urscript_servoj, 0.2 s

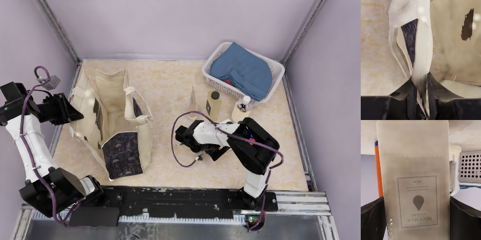R joints 52 103 57 -63 46 -61, 251 -222 94, 40 -63 -66, 85 53 2, 75. L joints 35 69 74 -70 42 20, 247 348 256, 64 -37 -67, -8 -90 43, 13. Camera -159 -41 965, 48 2 -88, 2 -100 -1
servoj([0.8993, 1.8010, 0.9947, -1.0972, 0.8104, -1.0721]) # right
rq_move(34) # right
servoj([0.6125, 1.2069, 1.2978, -1.2158, 0.7416, 0.3493]) # left
rq_move(218) # left

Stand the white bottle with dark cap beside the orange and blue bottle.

servoj([0.9038, 1.8264, 0.9821, -1.0552, 0.8253, -1.0598]) # right
rq_move(152) # right
servoj([0.6149, 1.2162, 1.3058, -1.2170, 0.7361, 0.3485]) # left
rq_move(255) # left
